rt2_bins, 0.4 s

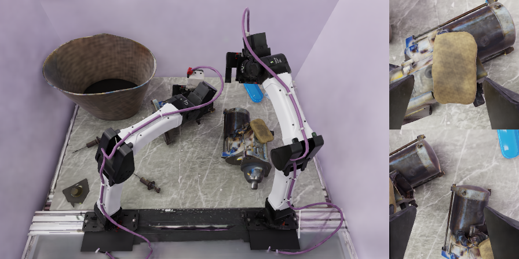R 449 -175 312, 70 9 -71, 4 -100 -8, 88. L 419 17 209, 84 11 -53, 6 -99 -12, 88. Camera -165 20 960, 52 -3 -86, -1 -100 3

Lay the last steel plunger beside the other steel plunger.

0 128 128 128 128 128 128 0 107 144 132 160 156 97 1
